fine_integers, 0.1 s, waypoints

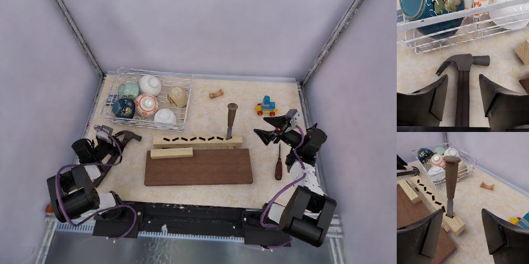R 333 -261 235, 61 79 1, 79 -61 -1, 66. L 312 358 71, 88 -33 -33, -35 -94 1, 53. Camera -98 -30 987, 46 2 -89, 5 -100 0
33348,-26091,23492,-16666,-8097,-16690,6601,31183,35822,7076,23662,-4150,16667,5305

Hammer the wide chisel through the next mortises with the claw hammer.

33390,-26105,23509,-16788,-8051,-16706,6548,30795,35495,6702,23570,-4481,16634,5280
